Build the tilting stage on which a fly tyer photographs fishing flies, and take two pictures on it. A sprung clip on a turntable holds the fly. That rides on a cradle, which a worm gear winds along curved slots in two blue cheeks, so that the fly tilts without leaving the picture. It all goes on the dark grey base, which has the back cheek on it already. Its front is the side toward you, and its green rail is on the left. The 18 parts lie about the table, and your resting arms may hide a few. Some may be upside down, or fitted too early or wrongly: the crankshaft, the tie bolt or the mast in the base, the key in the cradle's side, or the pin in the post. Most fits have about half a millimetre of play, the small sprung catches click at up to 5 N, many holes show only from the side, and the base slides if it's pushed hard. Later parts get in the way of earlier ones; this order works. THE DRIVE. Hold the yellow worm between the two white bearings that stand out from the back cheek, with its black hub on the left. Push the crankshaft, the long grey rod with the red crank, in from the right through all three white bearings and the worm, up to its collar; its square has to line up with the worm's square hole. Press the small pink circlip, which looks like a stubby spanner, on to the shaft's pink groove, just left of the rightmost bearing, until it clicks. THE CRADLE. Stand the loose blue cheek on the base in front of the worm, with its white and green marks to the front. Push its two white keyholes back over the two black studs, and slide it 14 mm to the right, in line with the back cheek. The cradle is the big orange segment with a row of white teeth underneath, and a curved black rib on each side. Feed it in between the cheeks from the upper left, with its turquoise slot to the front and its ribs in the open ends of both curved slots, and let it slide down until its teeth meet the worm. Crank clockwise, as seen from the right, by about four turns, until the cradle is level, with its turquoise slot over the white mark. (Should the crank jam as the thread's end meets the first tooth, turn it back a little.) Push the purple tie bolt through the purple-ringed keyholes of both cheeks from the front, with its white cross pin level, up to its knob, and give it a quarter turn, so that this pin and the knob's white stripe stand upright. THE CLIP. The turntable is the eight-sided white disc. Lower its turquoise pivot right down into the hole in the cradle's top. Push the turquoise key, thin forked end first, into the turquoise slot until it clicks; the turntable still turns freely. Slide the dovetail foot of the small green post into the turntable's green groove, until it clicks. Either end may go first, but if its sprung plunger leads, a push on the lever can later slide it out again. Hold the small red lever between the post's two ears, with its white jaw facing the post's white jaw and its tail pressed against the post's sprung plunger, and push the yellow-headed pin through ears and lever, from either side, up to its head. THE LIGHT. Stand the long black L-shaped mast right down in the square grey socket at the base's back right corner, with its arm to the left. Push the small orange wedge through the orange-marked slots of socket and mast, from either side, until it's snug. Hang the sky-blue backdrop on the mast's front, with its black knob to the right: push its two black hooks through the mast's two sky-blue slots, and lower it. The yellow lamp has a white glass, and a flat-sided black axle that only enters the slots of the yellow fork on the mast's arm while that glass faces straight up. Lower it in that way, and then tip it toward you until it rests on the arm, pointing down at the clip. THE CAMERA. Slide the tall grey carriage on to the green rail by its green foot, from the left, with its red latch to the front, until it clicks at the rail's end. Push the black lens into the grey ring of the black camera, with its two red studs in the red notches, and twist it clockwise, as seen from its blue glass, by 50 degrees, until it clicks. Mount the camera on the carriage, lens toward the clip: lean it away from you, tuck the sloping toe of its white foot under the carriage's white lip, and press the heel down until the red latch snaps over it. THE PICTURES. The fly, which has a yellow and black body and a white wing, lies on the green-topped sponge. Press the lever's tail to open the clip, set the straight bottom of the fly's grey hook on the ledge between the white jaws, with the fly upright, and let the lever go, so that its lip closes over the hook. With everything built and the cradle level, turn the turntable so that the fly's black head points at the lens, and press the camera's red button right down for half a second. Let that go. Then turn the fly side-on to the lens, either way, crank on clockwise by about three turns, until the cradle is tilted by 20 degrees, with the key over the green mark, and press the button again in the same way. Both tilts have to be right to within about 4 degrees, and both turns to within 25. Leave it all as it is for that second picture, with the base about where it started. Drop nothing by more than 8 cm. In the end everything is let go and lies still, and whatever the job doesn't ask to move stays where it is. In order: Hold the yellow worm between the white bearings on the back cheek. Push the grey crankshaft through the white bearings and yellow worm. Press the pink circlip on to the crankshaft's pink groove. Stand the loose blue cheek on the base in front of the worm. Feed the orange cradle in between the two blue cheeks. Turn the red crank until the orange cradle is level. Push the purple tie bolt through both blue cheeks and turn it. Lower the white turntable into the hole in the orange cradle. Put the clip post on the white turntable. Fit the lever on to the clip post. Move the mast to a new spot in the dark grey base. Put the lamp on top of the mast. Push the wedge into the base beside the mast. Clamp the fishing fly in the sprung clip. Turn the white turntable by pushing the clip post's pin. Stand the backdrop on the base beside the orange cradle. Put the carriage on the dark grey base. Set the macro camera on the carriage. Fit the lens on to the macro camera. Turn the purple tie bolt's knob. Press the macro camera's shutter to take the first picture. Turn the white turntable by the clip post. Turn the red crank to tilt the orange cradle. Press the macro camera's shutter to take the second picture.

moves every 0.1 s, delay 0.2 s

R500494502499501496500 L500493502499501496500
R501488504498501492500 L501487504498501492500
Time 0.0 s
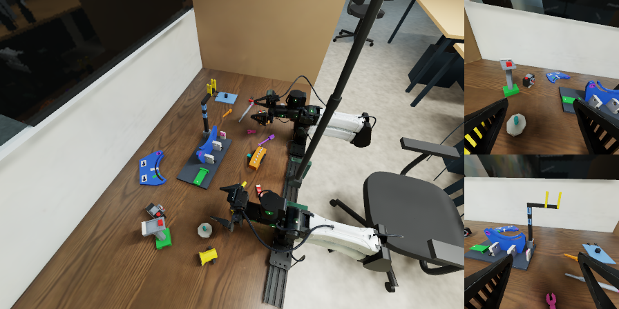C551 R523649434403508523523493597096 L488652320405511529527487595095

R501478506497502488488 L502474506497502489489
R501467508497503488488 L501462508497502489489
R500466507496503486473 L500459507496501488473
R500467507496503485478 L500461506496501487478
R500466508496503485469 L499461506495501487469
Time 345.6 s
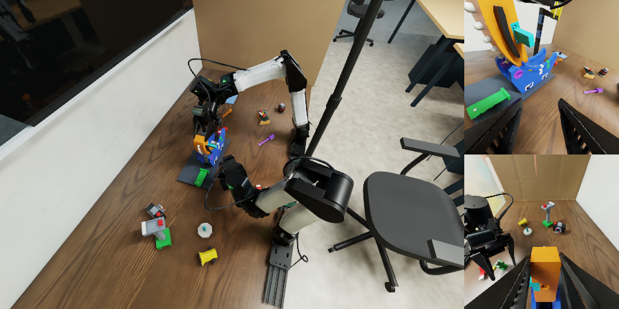C551 R472638375468542415406498534041 L496664367470525592591480535052

R497500500
R498500500
R498500500
R498499500
R498498500
R499498500
R499498500
R499498500
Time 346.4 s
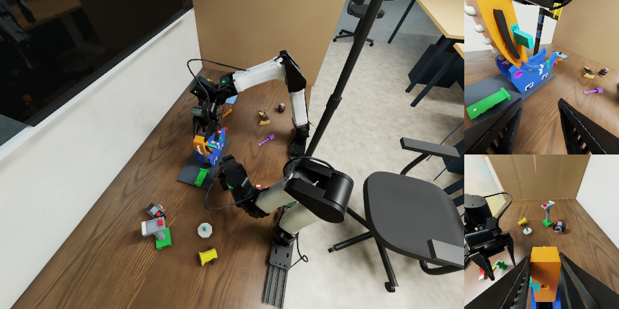C551 R472639375469542415406499534041 L496664367470525592591480535052

R500500500
R500503501
R500505501
R500507501
R500509501
R501512501
R501513501
R501514501501500499490
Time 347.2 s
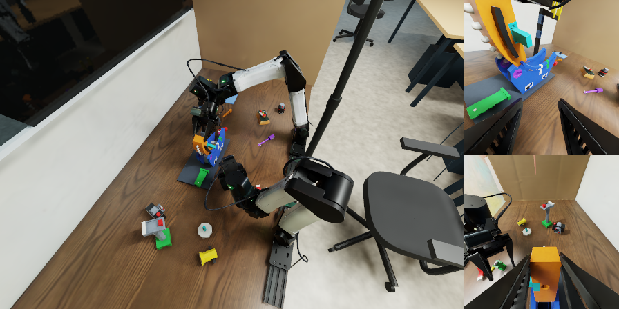C551 R471639375468541415406498534041 L496664367470525592591480535052

R501515501502500498490
R501516501503500498490
R502515501504500499490
R502513501504500499490
R502511500505500500490
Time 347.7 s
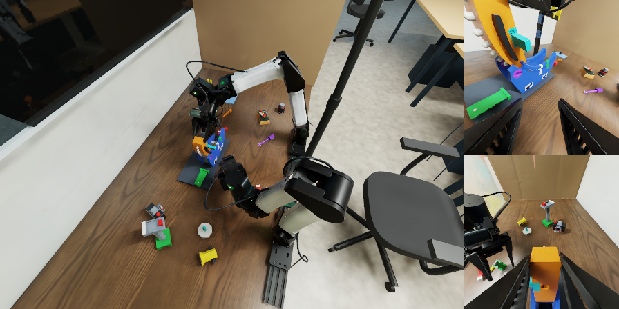C551 R471641375469543415406500534041 L496664367470525592591480535052

R501510499505500499490
R500510499506500500490
R500508499506500500490
R500508499506499500490
R500508498506499500490
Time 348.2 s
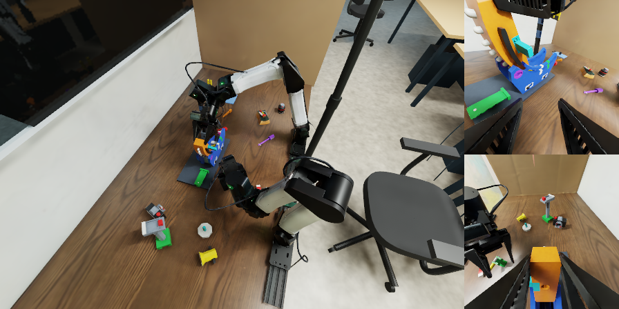C551 R471644375469548418406500535041 L496664367470525592591480535052

R500509498506499500490
R500509498507499500490
R500508499507499500490
R500509499506500500490
R500507500505500500490
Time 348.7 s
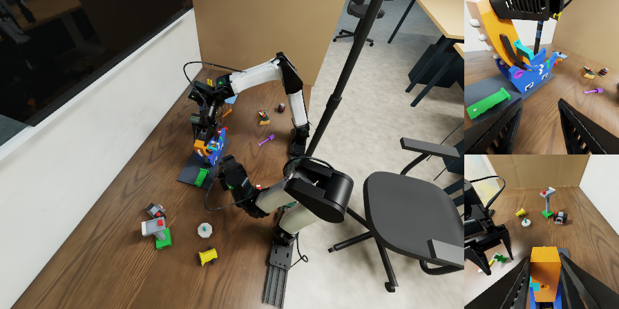C551 R471646375471554421406500534041 L496664367470525592591480535052

R500506500503500500490
R500505500
R501504500
R501504500
R501504500
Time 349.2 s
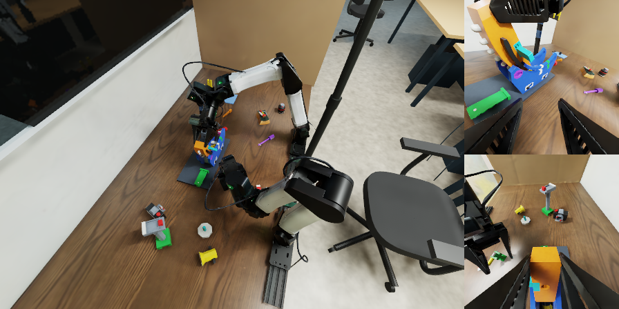C551 R471647375471556422406499535041 L496664367470525592591480535052

R501504500
R501504500
R501503500
R501503500
R501503500
R501503500
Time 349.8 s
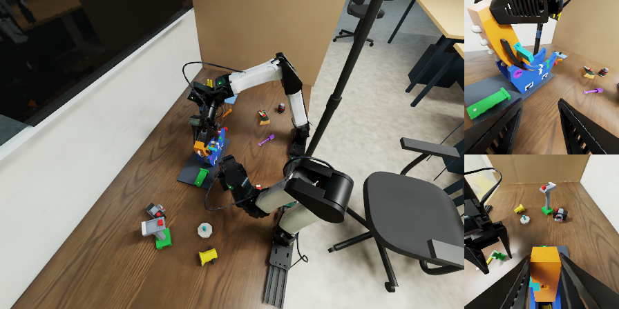C551 R471647375471556423406498534041 L496664367470525592591480535052

R501502500
R501502500
R501502500
R501502500
R501502500
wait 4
R500503500503500499509
R501506500506500498500
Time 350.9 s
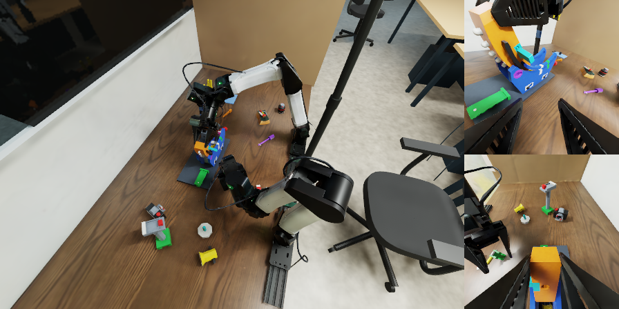C551 R471647375471557423406499534041 L496664367470525592591480535052

R500508501508500498500
R498506500509500498500
R498506499510500498500
R497507500511500498500
R497508501511500497500
